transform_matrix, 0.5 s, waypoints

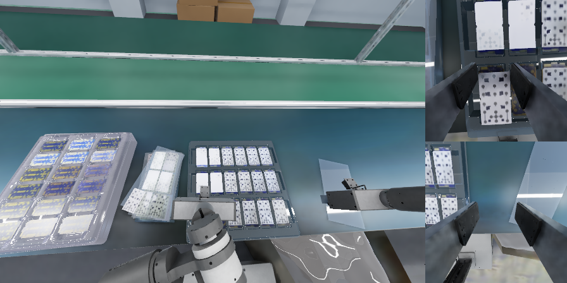R 397 -332 115, 25 -1 -97, -1 -100 0, 48. L 424 72 46, 36 -3 -93, -7 -100 0, 43. Camera 284 90 620, 55 -9 -83, -6 -100 7
right matrix: 0.967 -0.015 0.255 0.397 -0.013 -1.000 -0.008 -0.332 0.255 0.005 -0.967 0.115; gripper: 0.048
left matrix: 0.930 -0.071 0.360 0.424 -0.065 -0.997 -0.028 0.072 0.361 0.003 -0.932 0.046; gripper: 0.043

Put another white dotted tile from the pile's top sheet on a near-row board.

right matrix: 0.967 -0.016 0.255 0.397 -0.014 -1.000 -0.008 -0.332 0.255 0.004 -0.967 0.115; gripper: 0.049
left matrix: 0.931 -0.069 0.359 0.425 -0.064 -0.998 -0.026 0.076 0.360 0.001 -0.933 0.033; gripper: 0.039
